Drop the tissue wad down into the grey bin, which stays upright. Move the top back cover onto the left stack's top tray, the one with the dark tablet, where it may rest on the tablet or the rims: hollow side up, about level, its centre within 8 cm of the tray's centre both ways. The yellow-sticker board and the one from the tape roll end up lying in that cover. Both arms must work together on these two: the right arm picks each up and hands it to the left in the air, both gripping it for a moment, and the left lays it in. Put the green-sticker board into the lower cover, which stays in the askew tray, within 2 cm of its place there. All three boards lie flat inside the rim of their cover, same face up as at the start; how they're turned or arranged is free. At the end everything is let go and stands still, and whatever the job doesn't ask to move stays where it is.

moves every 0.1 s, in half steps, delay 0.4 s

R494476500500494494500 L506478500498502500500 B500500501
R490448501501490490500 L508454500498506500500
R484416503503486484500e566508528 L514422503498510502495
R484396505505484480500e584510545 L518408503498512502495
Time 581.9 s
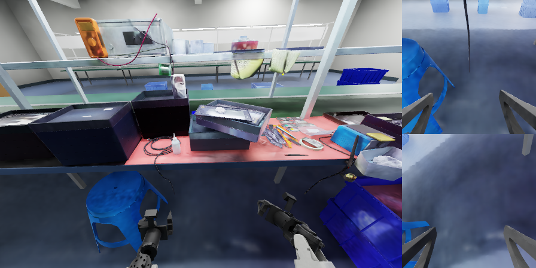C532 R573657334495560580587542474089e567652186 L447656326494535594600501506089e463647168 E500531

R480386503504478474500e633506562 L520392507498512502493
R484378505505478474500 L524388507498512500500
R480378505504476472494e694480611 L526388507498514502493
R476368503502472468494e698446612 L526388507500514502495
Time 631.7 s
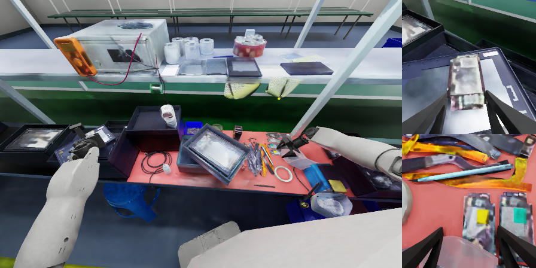C551 R632694363444582491494507600071e663592276 L355635347441549564576507564051e403624206 E482550

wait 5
R500502500
R500508500
R498512500
R496512500
R496506500500500500495
R498504500500502500495
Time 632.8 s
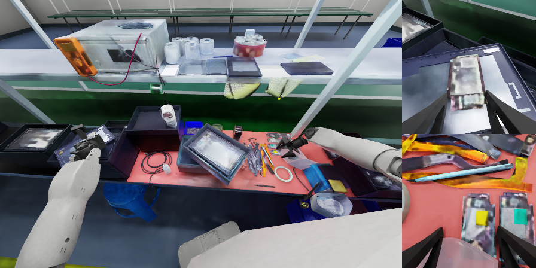C551 R632695364444582491495507600071e662593276 L355636347442550564576507564051e403625206 E482550

R498504498
R496502496
R496502496
R496502496
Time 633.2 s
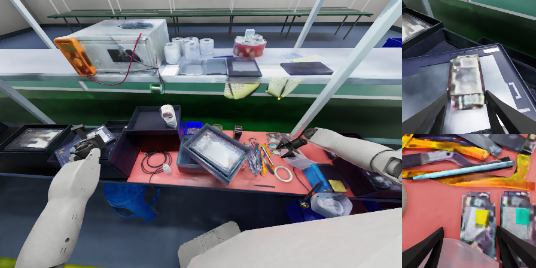C551 R632696364443582492494506600066e661594276 L355636347442550564576507564051e403625206 E482550

R498502498500500500492
R498500498500500500492
hold
R500498496
R502500496
R502500496
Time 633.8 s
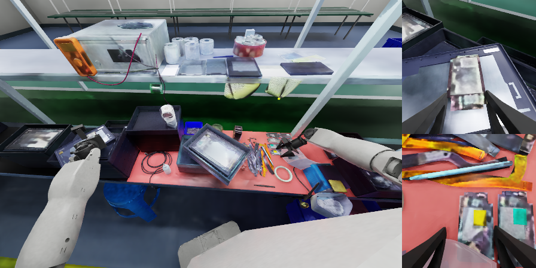C551 R632696365443582493495505600058e661594276 L355636347442550564576507564051e403625206 E482550

R500498496500500500492 L500498500500500502514
R500498496500500500492 L500498500500500502513
R502498498 L500498500500500500511
R504498496
R502498498
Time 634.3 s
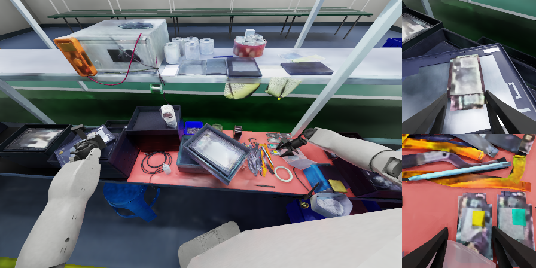C551 R632696365443582493495505600055e661594276 L355636347441549564576508564052e403625206 E482550

hold
hold
R502498498500500498482
R502498500500500498482
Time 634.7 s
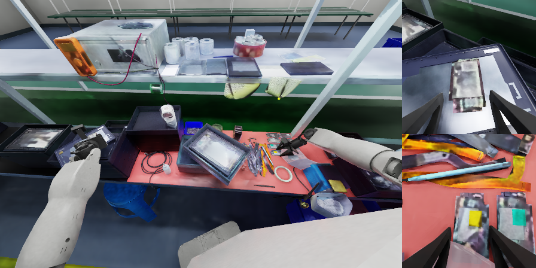C551 R632696365443582493495505600050e661594276 L355636347441549564576508564062e403625206 E482550

R502498500500500500488
R502498500500500500488
R498498500500498500488
R494486500 L502484500
R492474502 L502472498
